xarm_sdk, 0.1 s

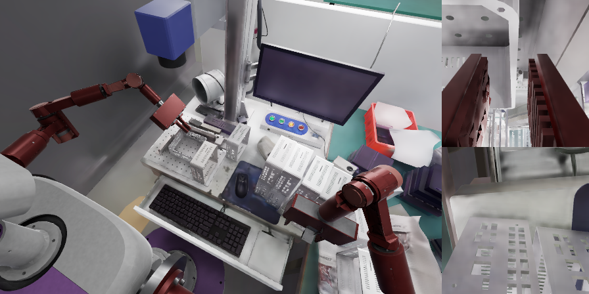R 321 -418 126, -1 2 -100, 7 100 2, 92. L 560 169 71, 0 -73 -68, 100 1 -1, 14. Camera 75 -249 789, 52 25 -81, 44 -90 0
right.set_servo_cartesian([320.7, -418.0, 126.3, 178.8, -0.7, 176.0])
right.set_gripper_position(850)
left.set_servo_cartesian([559.8, 169.0, 71.3, -179.5, 47.0, 91.0])
left.set_gripper_position(126)

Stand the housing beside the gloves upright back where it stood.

left.set_servo_cartesian([559.4, 166.8, 59.0, -179.6, 46.9, 91.0])
left.set_gripper_position(113)
